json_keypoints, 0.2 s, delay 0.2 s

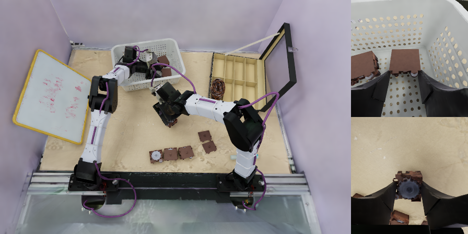R 287 3 61, 35 30 -89, 65 -76 0, 49. L 568 41 24, 9 -97 -23, -100 -9 0, 57. Camera -186 12 975, 46 -4 -89, 0 -100 4
{"right": {"points": [245.6, -33.1, 167.3, 264.8, 29.4, 60.8, 309.7, -23.3, 60.5]}, "left": {"points": [557.0, 157.2, 51.6, 529.9, 37.4, 23.5, 606.1, 44.6, 23.8]}}

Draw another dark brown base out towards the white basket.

{"right": {"points": [257.5, 7.0, 138.6, 310.6, 30.6, 32.8, 315.5, 5.6, 32.8]}, "left": {"points": [557.1, 157.2, 51.7, 550.2, 39.3, 23.8, 585.9, 42.6, 24.0]}}
